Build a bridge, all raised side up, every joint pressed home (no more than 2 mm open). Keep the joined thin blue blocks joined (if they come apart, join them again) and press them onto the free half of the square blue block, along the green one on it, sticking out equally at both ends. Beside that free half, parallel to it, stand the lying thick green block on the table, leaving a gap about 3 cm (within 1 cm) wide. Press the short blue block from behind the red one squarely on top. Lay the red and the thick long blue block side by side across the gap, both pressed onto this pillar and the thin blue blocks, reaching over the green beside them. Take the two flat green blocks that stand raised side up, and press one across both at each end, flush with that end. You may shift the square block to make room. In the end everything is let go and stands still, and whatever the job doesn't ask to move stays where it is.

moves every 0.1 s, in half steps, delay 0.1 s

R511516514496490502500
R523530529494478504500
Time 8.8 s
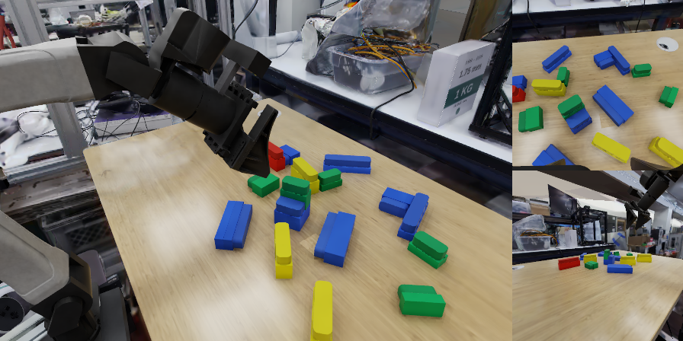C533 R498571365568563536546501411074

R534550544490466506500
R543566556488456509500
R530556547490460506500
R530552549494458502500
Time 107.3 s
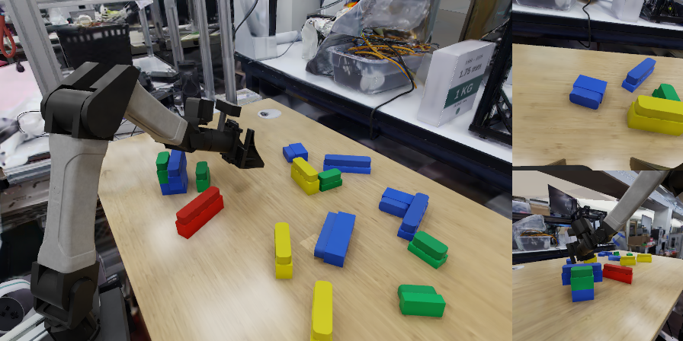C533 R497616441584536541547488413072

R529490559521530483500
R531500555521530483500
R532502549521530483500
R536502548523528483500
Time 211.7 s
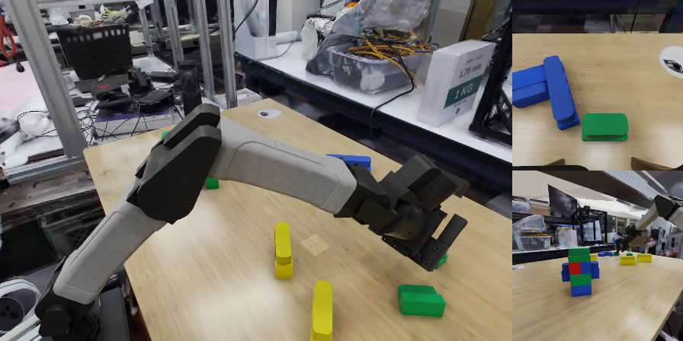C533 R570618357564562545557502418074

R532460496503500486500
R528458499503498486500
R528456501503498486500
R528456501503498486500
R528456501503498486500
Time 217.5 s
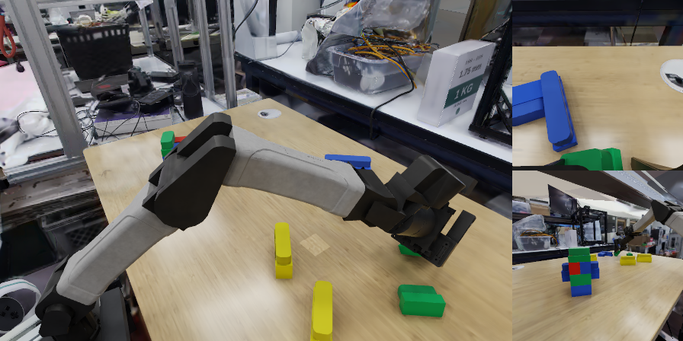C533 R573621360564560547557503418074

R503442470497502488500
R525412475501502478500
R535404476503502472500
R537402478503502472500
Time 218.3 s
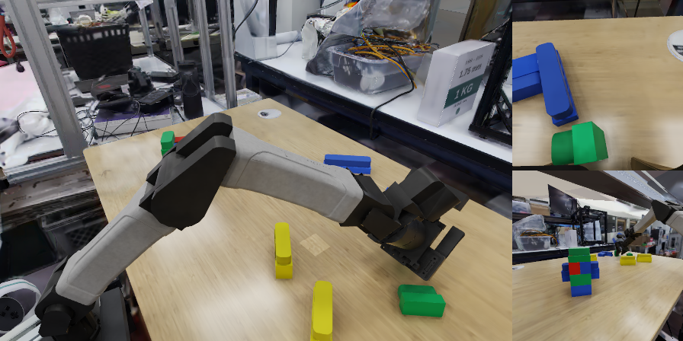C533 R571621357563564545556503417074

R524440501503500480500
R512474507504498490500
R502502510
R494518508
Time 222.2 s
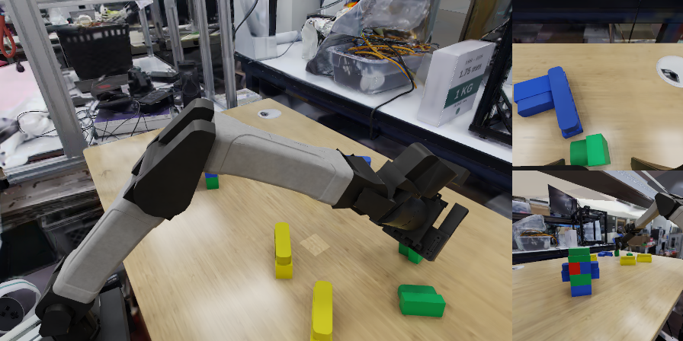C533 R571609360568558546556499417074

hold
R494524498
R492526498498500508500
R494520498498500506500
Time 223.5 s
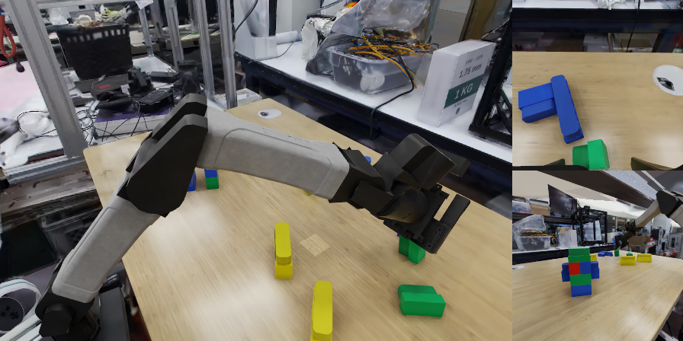C533 R571609360568558545556499417074

R502496500
R502494500
R504492502
R502494502
R504498502
R506504504
R506510504
R506512504
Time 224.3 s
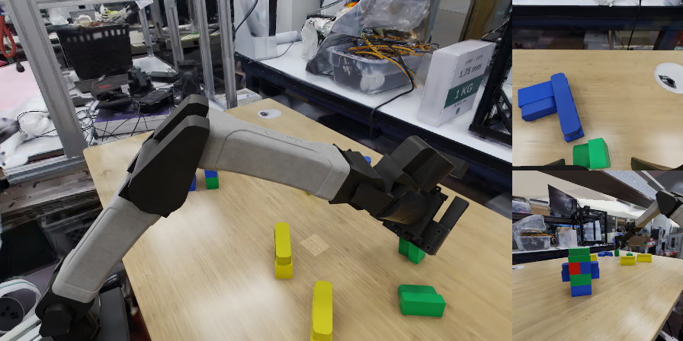C533 R571611360567558545556500417074

R508514506
R510514506
R510518506
R510514504
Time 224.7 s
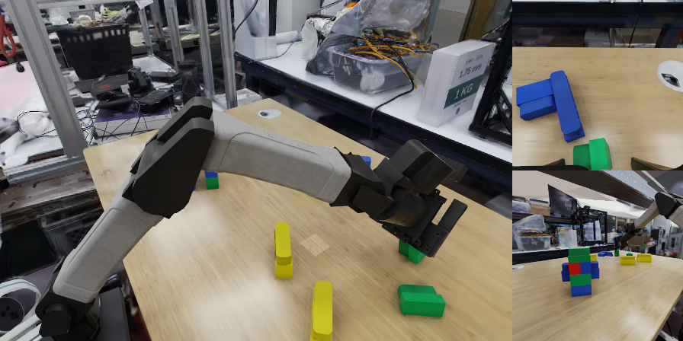C533 R571613361567559545556500417074

R508512502
R506512502
R510508496
R512508491
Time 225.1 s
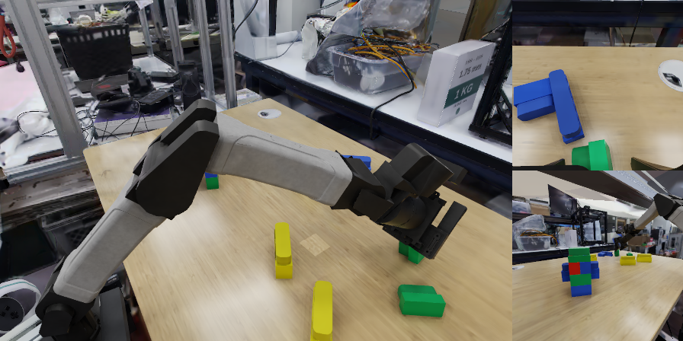C533 R572614361567558545556499417074

R510510492
R511506487
R515496485
R519488481
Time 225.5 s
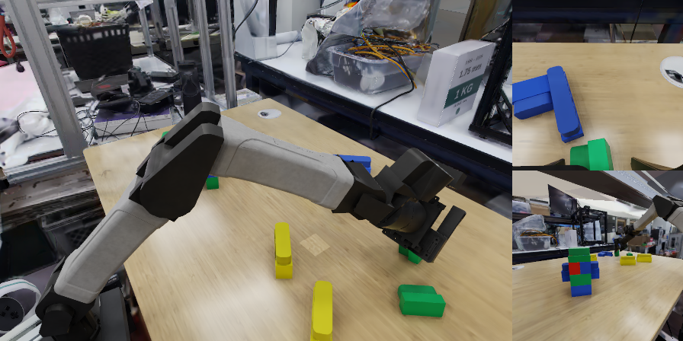C533 R572616361567559545556500417074

R519486483
R517488479
R515492475
R513496473
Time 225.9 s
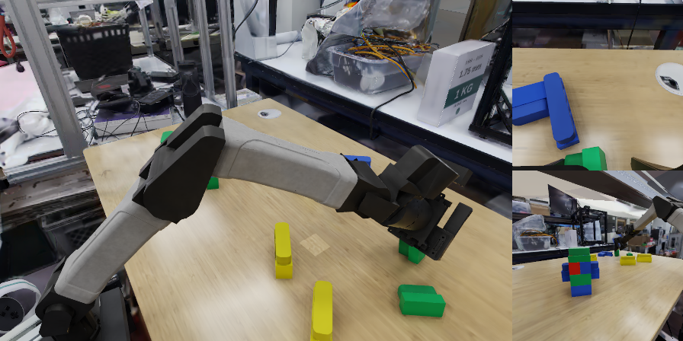C533 R575614360568557545556499417074

R511496473
R509496476
R509494478
R509494478
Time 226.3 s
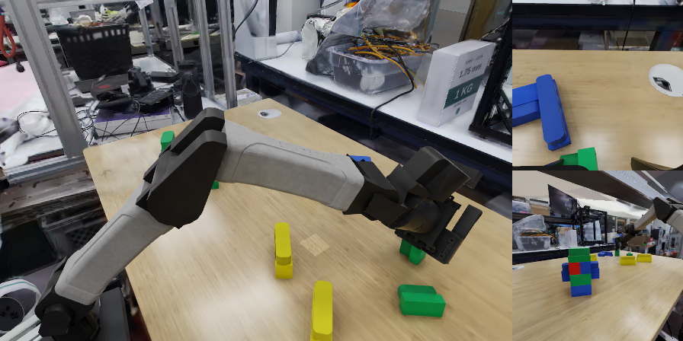C533 R576613358569557545555499417074

R509494478
R509496476
R509496474
R509496474
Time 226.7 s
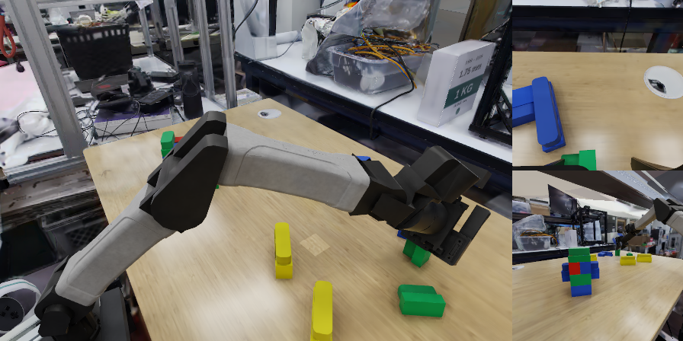C533 R578612356569557545555499417074

R507496474
R501500476502494502500
R495506476502492500500
R491510478502490500500
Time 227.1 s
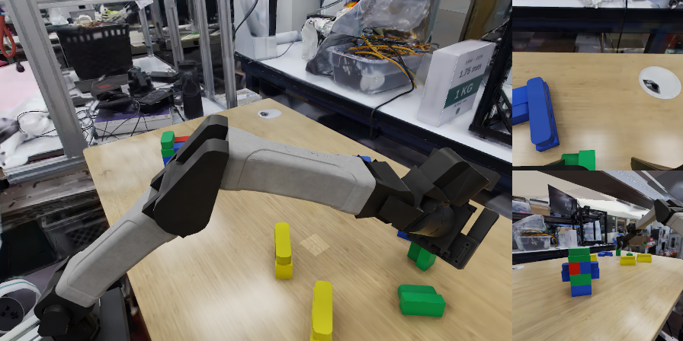C533 R579611354568557545556499417074

R491514478500490500500
R487516479500488502500
R487518477500488502500
R483522473500488502500
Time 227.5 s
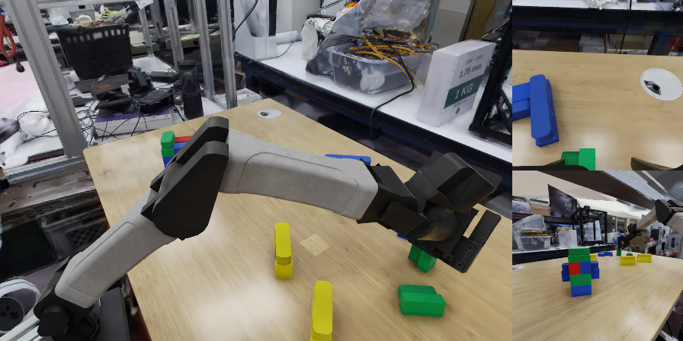C533 R579611352567556548560498420074

R483524475500490504500
R481526477500490504500
R483516479502488502500
R483516481502486500500
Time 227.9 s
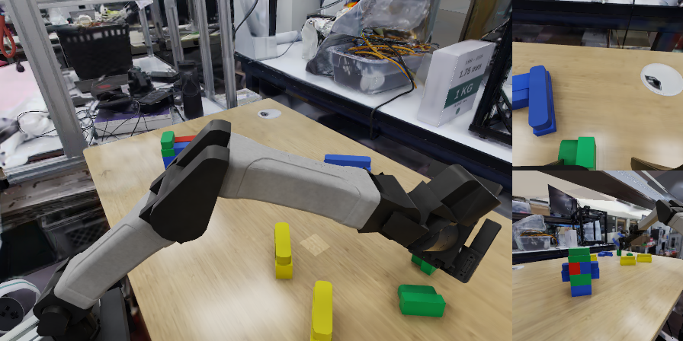C533 R577614349564557551563498422074

R483514481502488500500
R487510485502492500500
R489504488502494500500
R494498492
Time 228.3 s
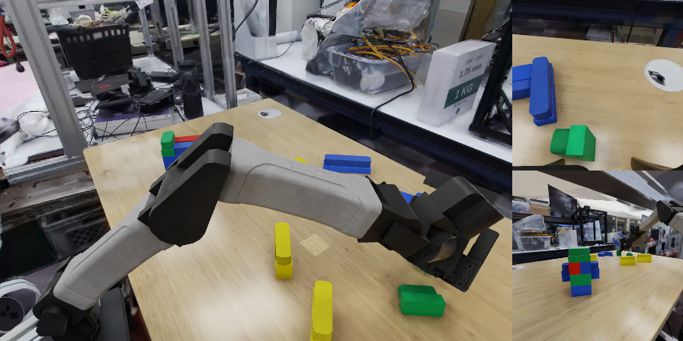C533 R576616348562557553566499424074

R494498494
R494498492
R494498492
R496498492
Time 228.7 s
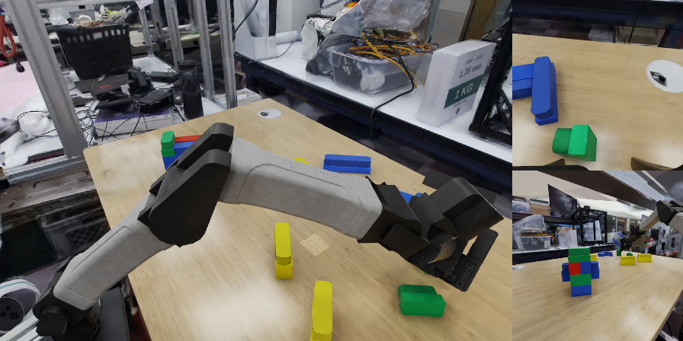C533 R575616348561557554567499425074

R498494492
R500492496
R500490500
R502490504
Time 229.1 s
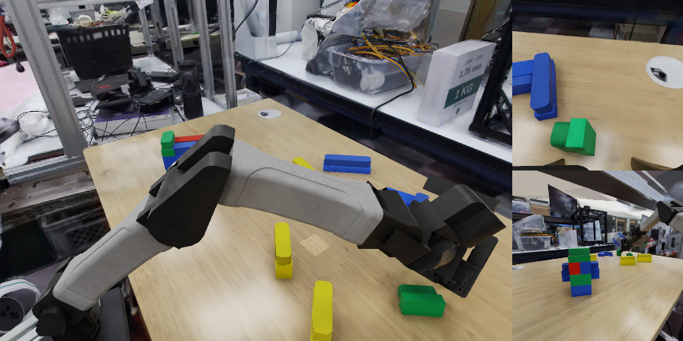C533 R575617347561558555567500426074

R502486504
R504486502
R502488502
R502488502
R502488502
R502488502
R502488502
R502492502
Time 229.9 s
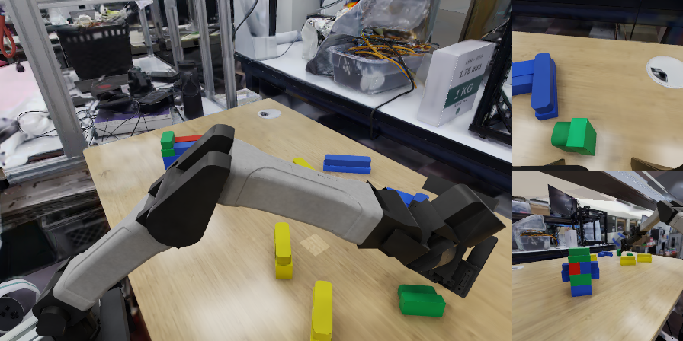C533 R575617347561557555567500426074

hold
hold
hold
R500504498
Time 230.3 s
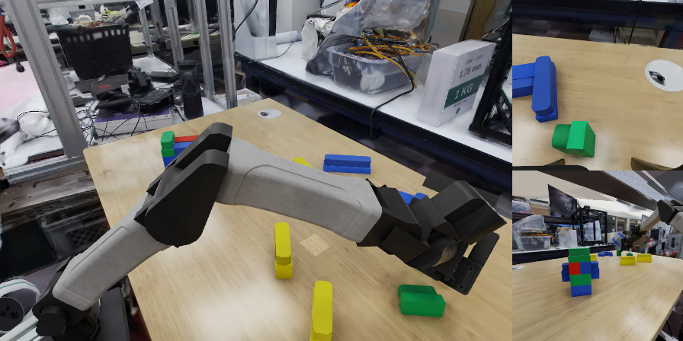C533 R575615347562556555567499426074

R500504500
hold
R496502504
R492500506500504502500
R488500509500506502500
R488492511500508500500
R491486514500508498500
R495484516500508496500
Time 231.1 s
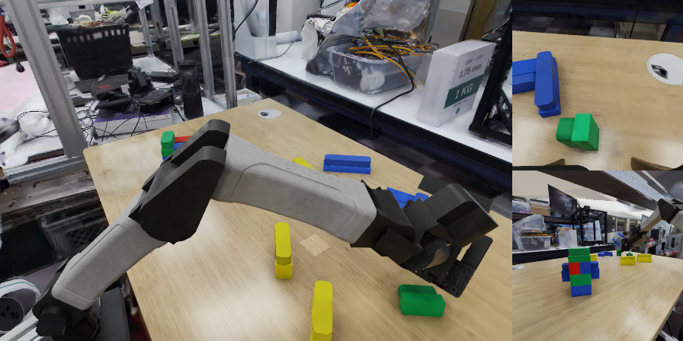C533 R573617347561558554566501425074

R497486516498508498500
R497490514498510498500
R495494514498510500500
R493498516498510502500
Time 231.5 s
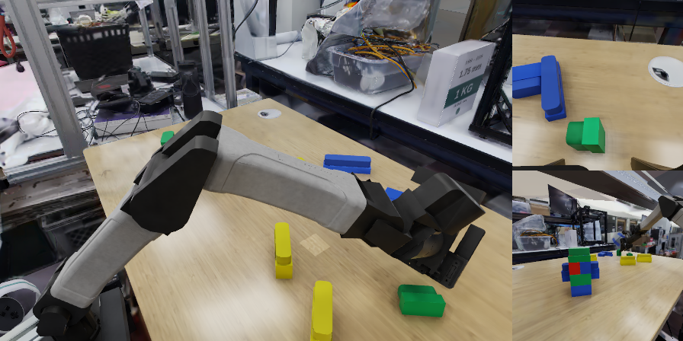C533 R571615349563557552564500423074

R493498516498510502500
R497496514500510500500
R500498510500508500500
R506498508500506500500
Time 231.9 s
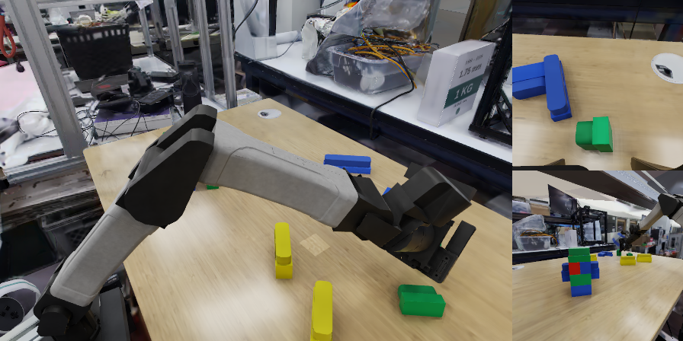C533 R569616352564558550562500421074

R512500507
R517502511
R521502515
R525506517
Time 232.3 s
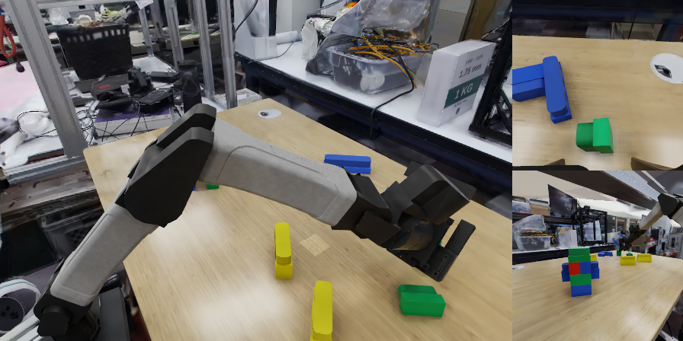C533 R570615352565558549561499421074

R521516515
R517536513498504506500
R513550513498504510500
R513556513499504512500
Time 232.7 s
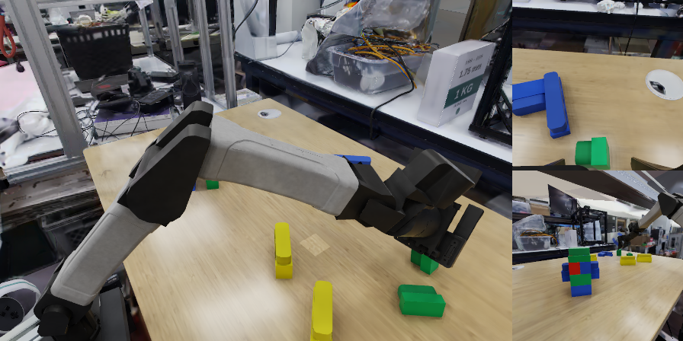C533 R574610354568555549561497421074

R515552515498502510500
R511546512498502510500
R511544512498502510500
R511544512499504512500
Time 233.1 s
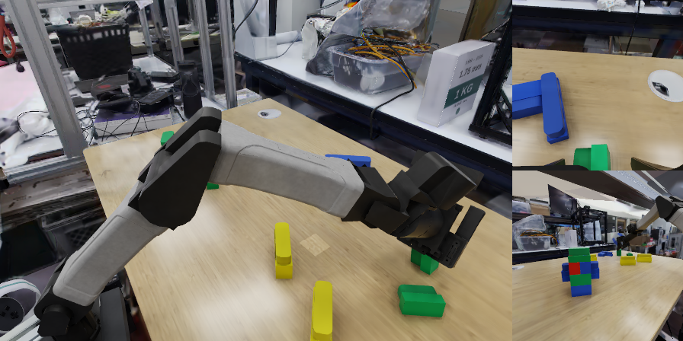C533 R576611356568554550561497421074

R513546513499504512500
R507550514499504512500
R505552514499502512500
R507554514499502514500
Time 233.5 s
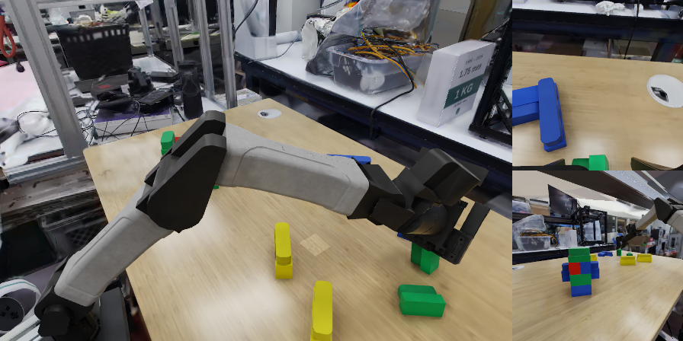C533 R578611357568554549560496420074

R506550510499502512500
R502548508499502512500
R494548504499504514500
R494548504499504512500
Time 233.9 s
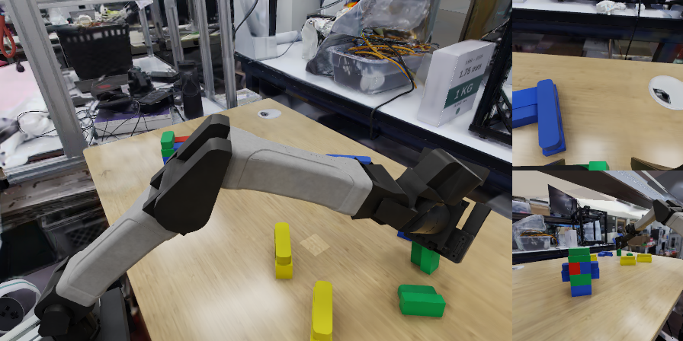C533 R579612358568554549561496421074

R496546504499502512500
R496546506499502512500
R496542506498502510500
R494530504498502508500
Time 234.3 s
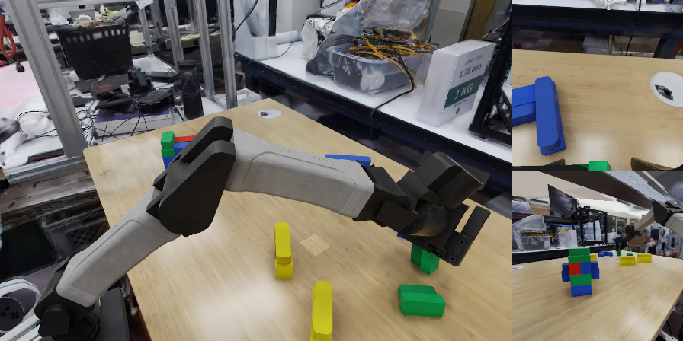C533 R579616358566557549560498420074

R496512500
hold
R504494496
R504494498
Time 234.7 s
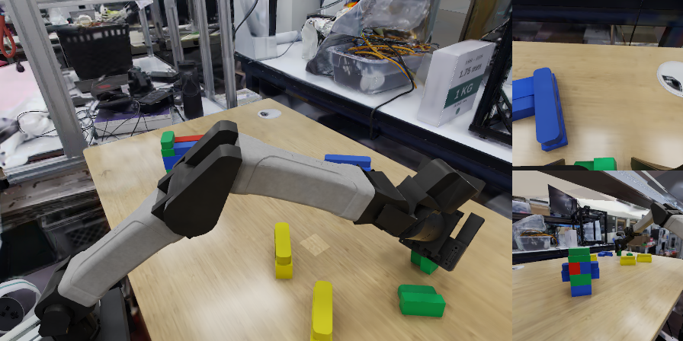C533 R578618359565559548560499420074

R504494498
R504494498
R504496498
R502496498
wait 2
R502498498500500500460
R502498500500500500460
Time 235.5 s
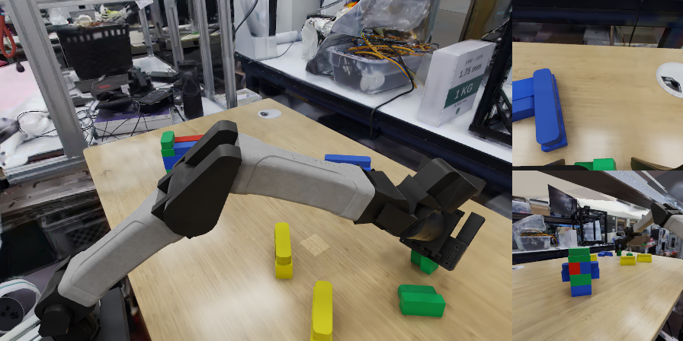C533 R578618359565558548560499420060

R500498500500500500460
R498502500500500500462
R498506500500500502469
R498506500500500502469
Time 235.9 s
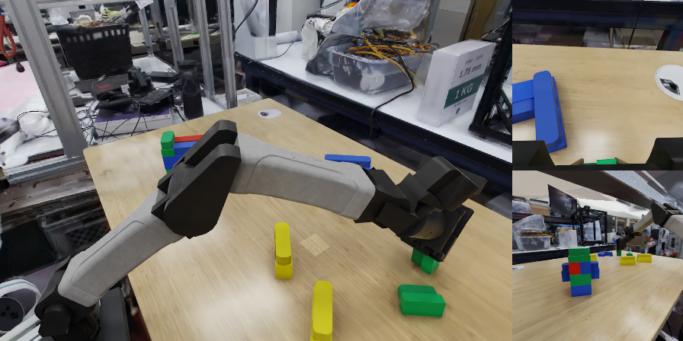C533 R579617359566558548560499420032

R498504500500500502469
R498504500
R498504500
R498504500
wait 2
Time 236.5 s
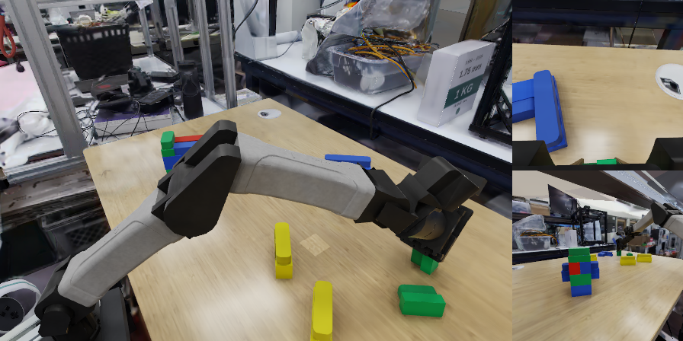C533 R579617359566558548560499420032

R498492502502500500490
R496482502504502500490
R480478505512508503490
R466474506518512507490
R444472509529520513490
R430468511537524516490
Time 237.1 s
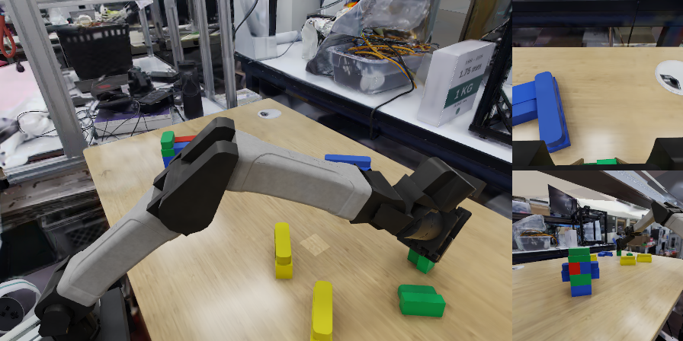C533 R576617359566558548556504417032

R437468515539524514490
R451466516535522510490
R465468518532518506490
R467468516530516507490
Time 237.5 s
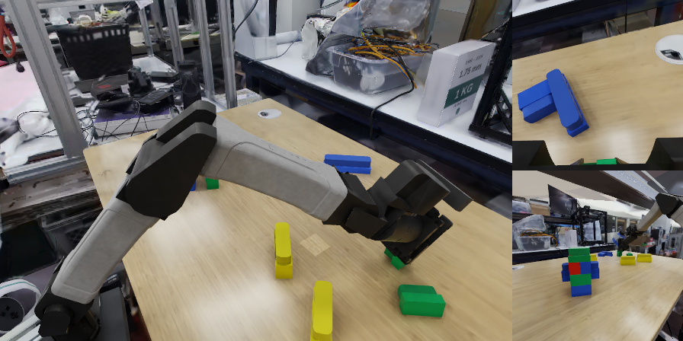C533 R567617360567556548545521413032

R467470516528516507490
R465470518528516507490
R467470518528516507490
R469470516528516507490
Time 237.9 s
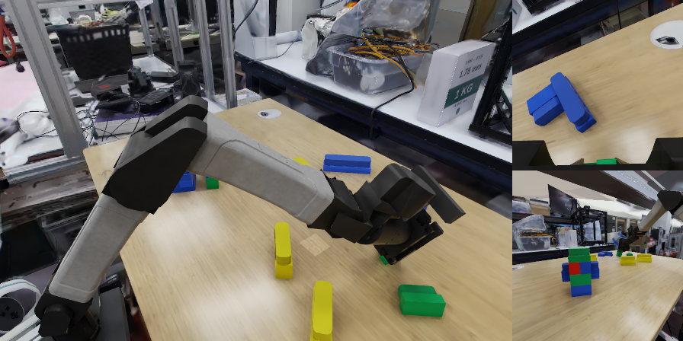C533 R563616361569554548535534413032

R467470522534520508490
R465472526539524512490
R473472523530518509490
R477474527530518507490
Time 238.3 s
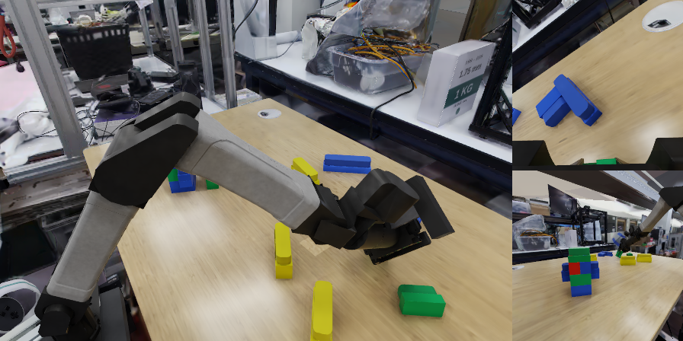C533 R559616363571551548522549416032

R479476529528518507490
R481476525522514503490
R481480525520512503490
R483482523518512503490
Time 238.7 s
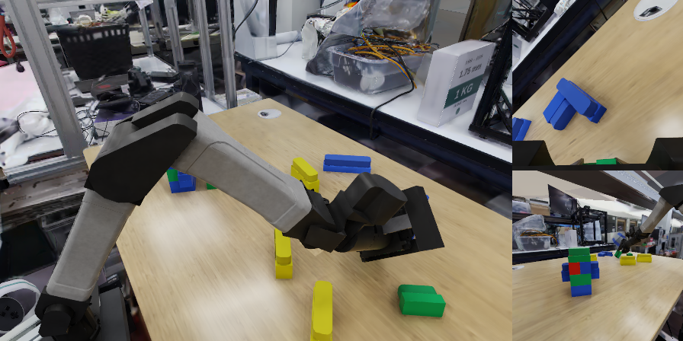C533 R557616366573549548512560421032

R483482519516510503490
R483486517512506501490
R483490515510504502490
R485492513506502500490
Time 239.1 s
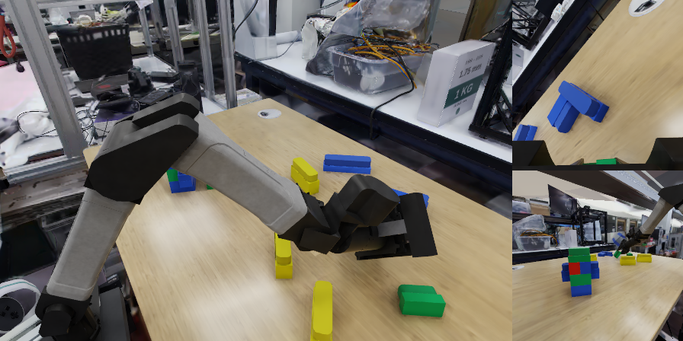C533 R557616367574547548507565425032

R484496511
R484496511
R484496511
R486496509
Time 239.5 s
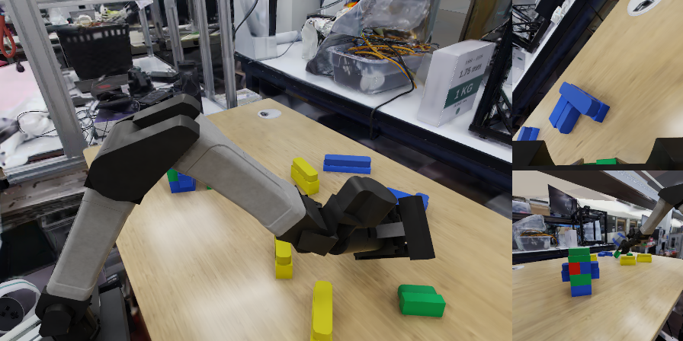C533 R557616367575546548506567426032

R486496509
R486496507
R488496507
R492496502
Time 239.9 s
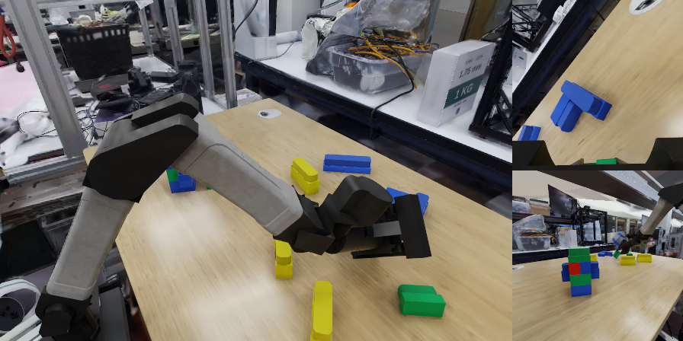C533 R555616368575546548506567426032

R496496498
R500496496
R500496496
R502496498
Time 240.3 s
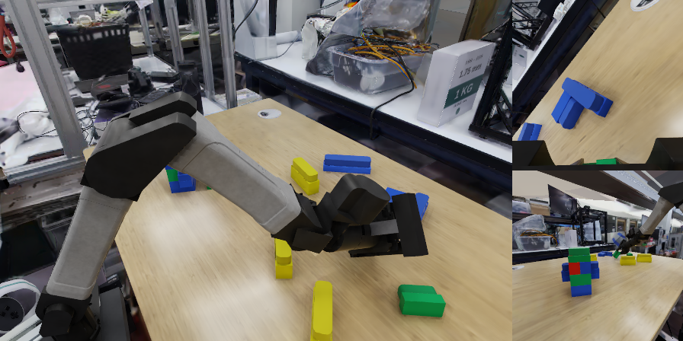C533 R555616369574546548506567426032

R502496498
R502496498
R502496498
R504496498
R504496498
R504496498
R504496498
R502496498
R502496500
R502496500
R502496500
R502496500
R502496500
R502496502
R502496502500500498518
R502496502500500498518
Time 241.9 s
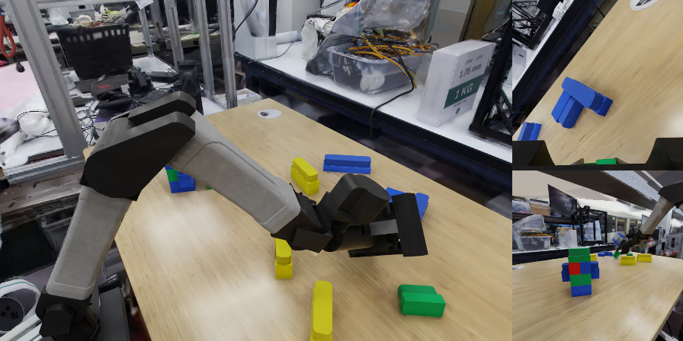C533 R554616369574547548506567426032

R502496500500500498532
R504496500500500498515
R502496500500500498508
R502496500
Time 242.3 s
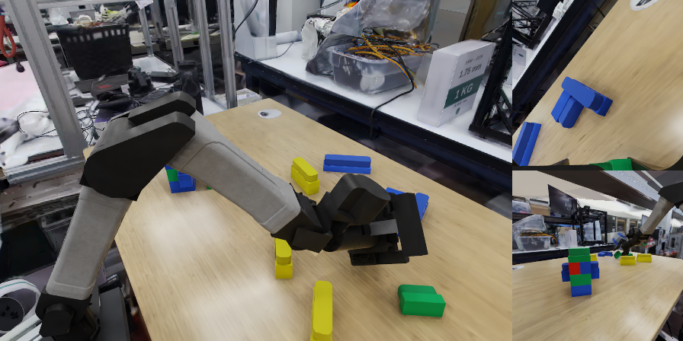C533 R554616369574547548506567426063

R502496500
R502496500
R502496500
R502496498496500498511
R502498498492500498511
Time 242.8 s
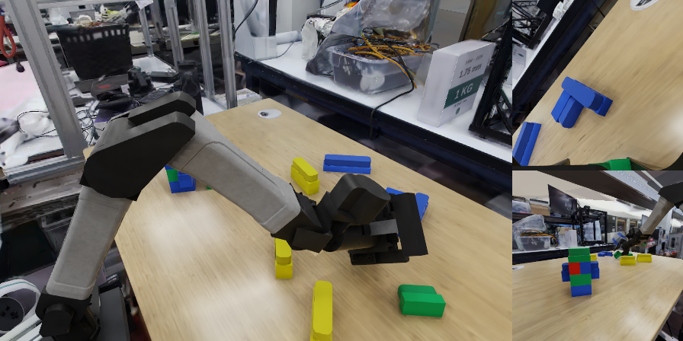C533 R554616369574547548506567426066

R502502494480500497506
R502506490470500495500
R500510490460498496500
R498512492454496494500
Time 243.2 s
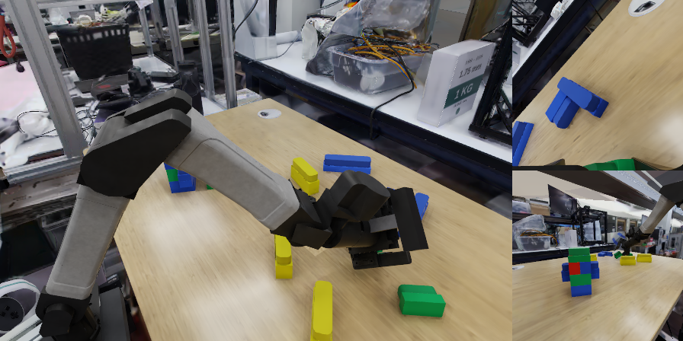C533 R555616367575549544508559420075

R498516490452496494500
R497520484450498494500
R497522480448498497500
R497524480448498497500
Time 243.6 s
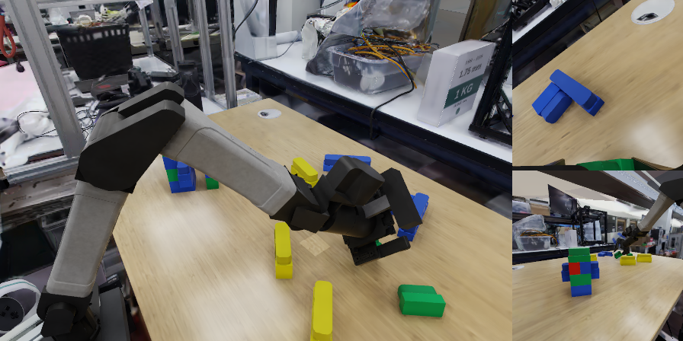C533 R554618367576555535513540409075

R497520480450498494500
R497520480452498494500
R497520482456498496500
R497520482460500498500
